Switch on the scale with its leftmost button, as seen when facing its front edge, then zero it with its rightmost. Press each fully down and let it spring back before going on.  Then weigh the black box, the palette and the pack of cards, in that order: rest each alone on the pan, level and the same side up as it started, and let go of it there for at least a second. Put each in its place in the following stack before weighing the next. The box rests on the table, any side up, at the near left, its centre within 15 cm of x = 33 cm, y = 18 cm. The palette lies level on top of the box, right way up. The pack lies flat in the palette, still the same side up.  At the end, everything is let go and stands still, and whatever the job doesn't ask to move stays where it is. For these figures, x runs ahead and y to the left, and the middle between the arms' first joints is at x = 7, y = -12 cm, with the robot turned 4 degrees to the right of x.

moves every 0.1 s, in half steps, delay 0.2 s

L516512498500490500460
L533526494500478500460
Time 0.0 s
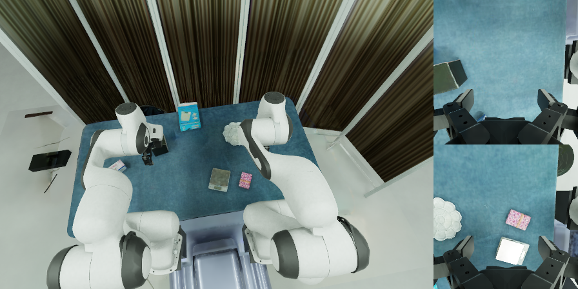C560 R547734383500600499510499400085e556648265 L422735372501600498509498400085e432648256

L567552488500466500460
L595576481502456499460
L620600474502450499460
L633612469502444499460
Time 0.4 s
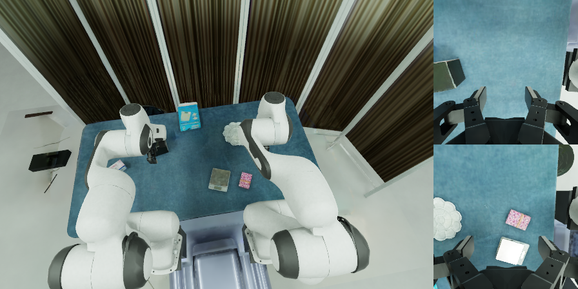C560 R547734383500600499510499400085e556648265 L426738372501600498519498402047e433648256

L639618467502440499473
L639620467500436500489
L633624469500434500500
L630630471499434498500
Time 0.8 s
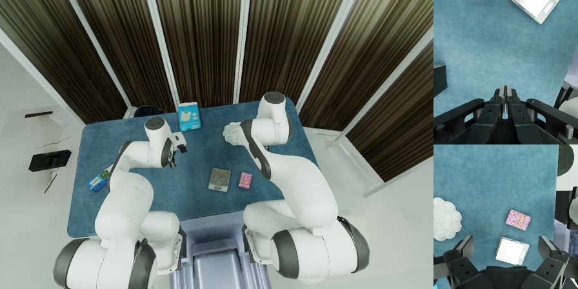C560 R547734383500600499510499400085e556648265 L445752368500600500546500411001e435648257

L629634472498434497500
L629638472495434497499
L627640471493434495499
L627640471493436495499
